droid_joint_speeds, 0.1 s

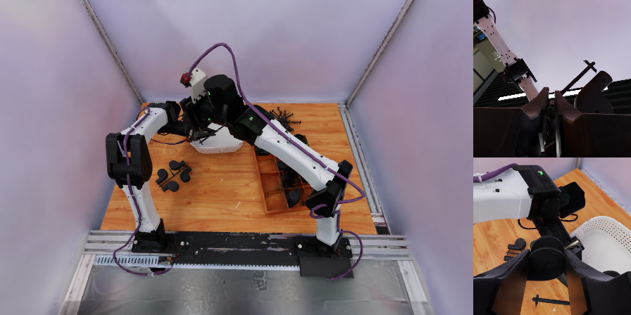R joints 54 113 124 -29 -3 1, 329 163 367, 52 80 -31, 83 -55 -3, 40. L joints -4 116 93 -69 77 -63, 355 110 243, -7 -97 -22, 90 -16 41, 4. Camera -110 -2 853, 51 3 -86, 2 -100 -2

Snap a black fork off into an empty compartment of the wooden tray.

[-0.01, -0.01, -0.02, 0.01, -0.01, 0.00, 1.00, 0.00, 0.00, 0.00, 0.00, 0.00, 0.00, 1.00]
